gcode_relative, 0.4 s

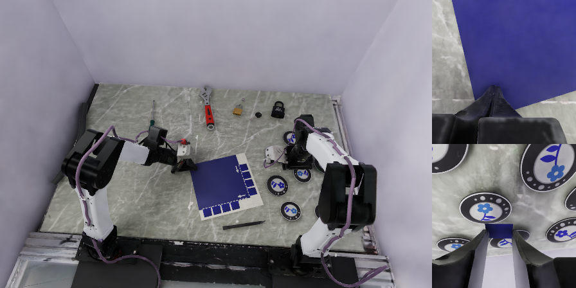R 335 -333 66, 15 0 -99, 98 9 15, 28. L 319 62 20, 2 -92 -40, -100 -2 -1, 0. Camera -133 -42 920, 53 3 -85, 6 -100 1

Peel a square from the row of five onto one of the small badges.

T1 G91 G1 X0.0 Y-8.2 Z-9.3 A0.0 B1.5 C-0.1 S0.0
T2 G91 G1 X-0.8 Y0.0 Z-0.2
